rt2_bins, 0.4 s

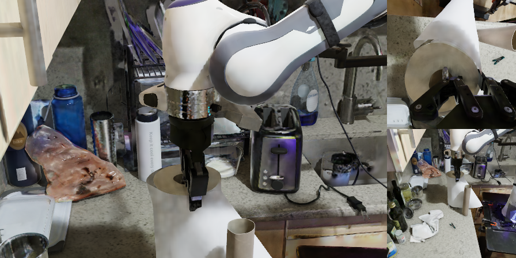R 435 -41 283, -2 0 -100, -24 97 1, 31. Camera 396 683 744, 5 -91 -41, -100 -5 0

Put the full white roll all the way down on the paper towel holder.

0 128 128 128 128 128 128 254
